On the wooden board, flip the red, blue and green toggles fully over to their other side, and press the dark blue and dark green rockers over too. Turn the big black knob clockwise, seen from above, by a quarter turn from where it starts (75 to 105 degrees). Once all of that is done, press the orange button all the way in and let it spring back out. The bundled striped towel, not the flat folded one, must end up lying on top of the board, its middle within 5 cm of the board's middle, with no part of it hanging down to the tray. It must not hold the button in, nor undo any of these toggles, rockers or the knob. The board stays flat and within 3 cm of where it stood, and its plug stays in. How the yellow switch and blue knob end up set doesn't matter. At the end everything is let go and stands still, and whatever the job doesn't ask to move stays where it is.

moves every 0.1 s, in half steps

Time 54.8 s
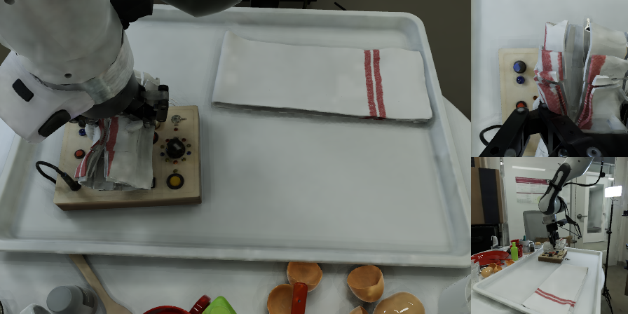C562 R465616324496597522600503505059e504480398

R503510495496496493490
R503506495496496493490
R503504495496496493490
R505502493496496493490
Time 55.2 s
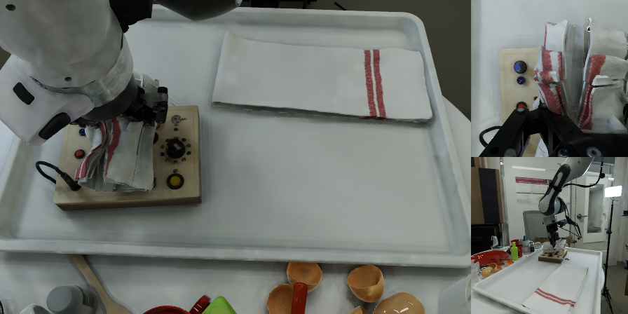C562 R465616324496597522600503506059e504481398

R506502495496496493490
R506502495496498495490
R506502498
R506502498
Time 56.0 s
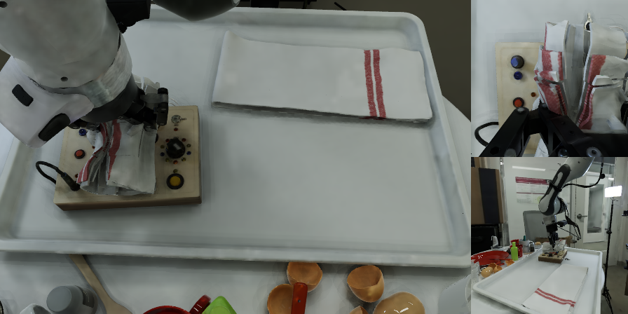C562 R466617323498598520600500507059e503481398

hold
hold
hold
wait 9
R500498503500500500529
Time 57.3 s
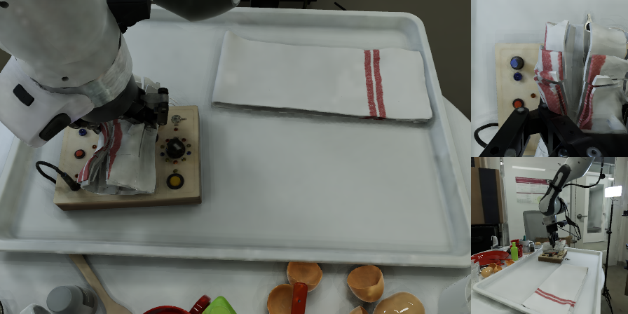C562 R466617323498598520600500507059e503481398

R500498503500500500529
R500498503500500500529
R501498502500500500522
R500494500500500500512
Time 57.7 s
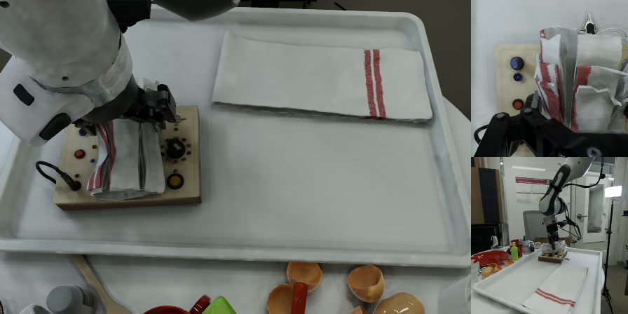C562 R466617323498598520600500507086e503481398

R500490500
R500470494
R501452492
R502418487
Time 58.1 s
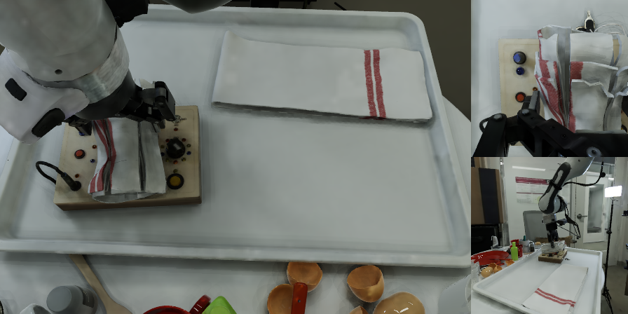C562 R465613321498598518600501507087e504479399

R504390486
R503366485
R503354482
R499394490506500500500
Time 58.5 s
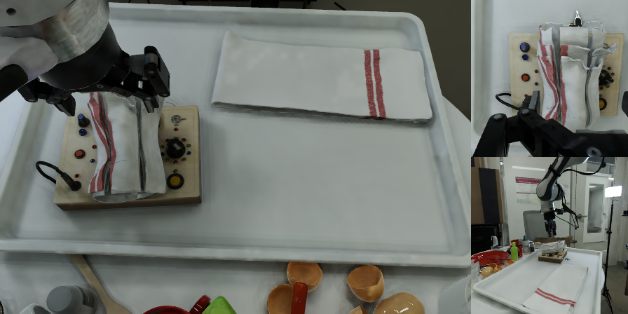C562 R467595317500598517600499506087e505471403

R496438498507500502500
R493480504508500503500
R490504506507500505500
R490510503507498505500
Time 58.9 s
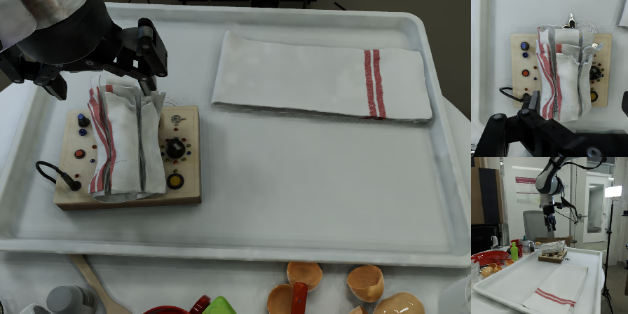C562 R467589317501598518600498506087e505467405

R489510502507498505500
R490508501507500505500
R490504495
R492500491
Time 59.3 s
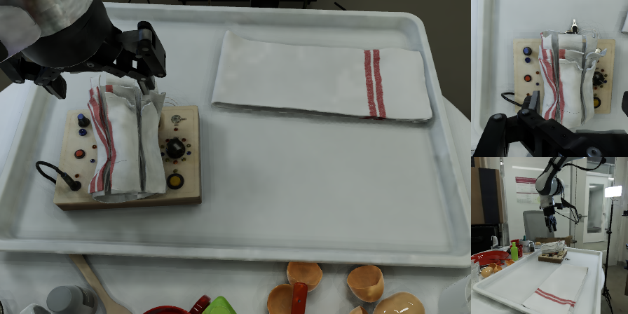C562 R466590318499598521600499507087e505468404

R497500490
R499500493
hold
hold
